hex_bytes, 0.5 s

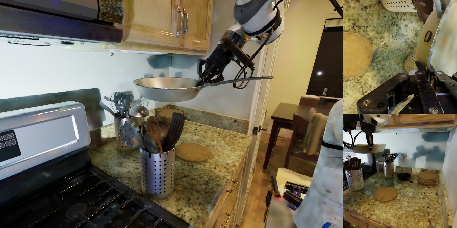R 112 100 667, -58 81 -7, -80 -58 -14, 8. Camera 452, 1 31 95, 100 -2 0

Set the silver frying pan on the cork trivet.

5EB6046C780886875AFFF
